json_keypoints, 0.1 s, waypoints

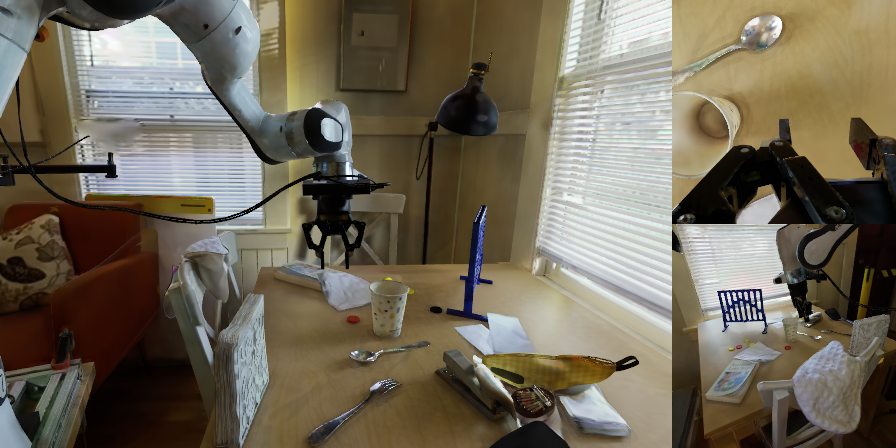R 577 202 168, -5 -21 -98, -92 38 -4, 48. Camera 266 -515 440, 39 89 -23, 92 -40 2
{"arm": {"points": [582.2, 227.5, 285.0, 608.0, 188.7, 169.3, 545.1, 214.9, 166.6]}}

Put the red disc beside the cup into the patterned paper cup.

{"arm": {"points": [625.2, 278.2, 254.2, 651.6, 240.1, 138.3, 585.6, 257.8, 137.6]}}
